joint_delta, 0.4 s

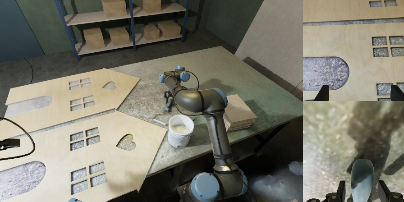R joints -99 -146 -51 -98 109 34, 695 -510 23, -34 37 -87, -74 -68 0, 50. L joints -46 -53 -110 -85 72 41, 371 407 425, 49 1 -87, -2 -100 -2, 88. Camera -119 -40 1016, 65 -24 -72, -35 -94 0

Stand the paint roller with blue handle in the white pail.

R502502489508503500458
